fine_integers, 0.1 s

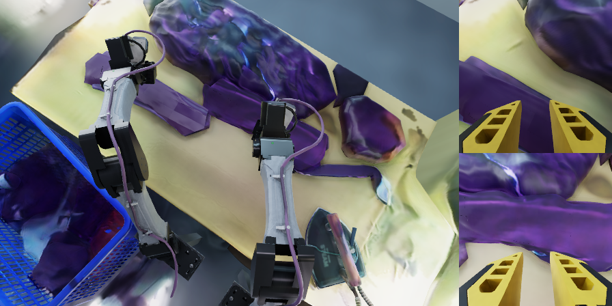R 449 110 107, 49 16 -86, 22 -97 -6, 30. L 392 566 90, 51 38 -77, 56 -83 -4, 32. Camera 150 46 888, 21 15 -96, 59 -81 0
44913,11030,10739,-29034,-2924,-7884,3021,39160,56561,8975,-26385,-7938,-9253,3158

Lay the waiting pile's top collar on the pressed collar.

45403,7585,10048,-29499,-2864,-7456,3058,39665,52466,9932,-26678,-8279,-8698,3218
